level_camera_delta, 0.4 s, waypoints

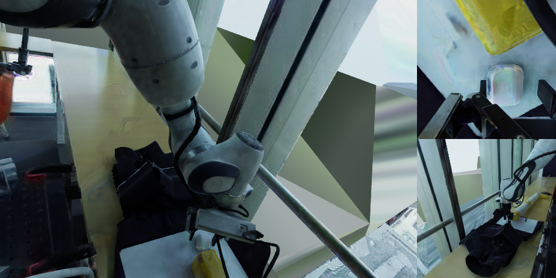R 152 561 428, -3 100 -2, -100 -3 4, 64. Camera 608, 15 48 86, 96 -29 0

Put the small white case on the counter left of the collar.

R506510503501500497445
